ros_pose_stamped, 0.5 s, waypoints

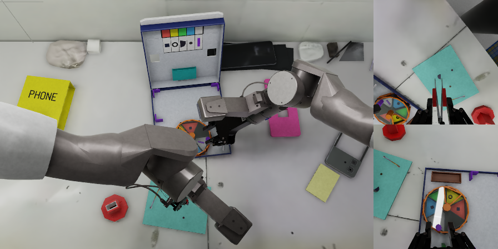R 410 -63 67, -10 58 -81, 98 18 0, 27. L 254 -6 114, -4 -8 -100, -76 64 -2, 23. Camera 149 -1 863, 34 -1 -94, 0 -100 1
right_pose: {position: {x: 0.4101, y: -0.0627, z: 0.0672}, orientation: {x: -0.610, y: -0.730, z: -0.198, w: 0.237}}
right_gripper: {position: 0.0272}
left_pose: {position: {x: 0.2542, y: -0.0063, z: 0.1145}, orientation: {x: 0.421, y: -0.906, z: 0.028, w: 0.037}}
left_gripper: {position: 0.0231}

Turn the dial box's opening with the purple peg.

right_pose: {position: {x: 0.4089, y: -0.0627, z: 0.0409}, orientation: {x: -0.610, y: -0.730, z: -0.198, w: 0.237}}
right_gripper: {position: 0.0261}
left_pose: {position: {x: 0.2526, y: -0.0059, z: 0.1120}, orientation: {x: 0.420, y: -0.906, z: 0.026, w: 0.037}}
left_gripper: {position: 0.0206}
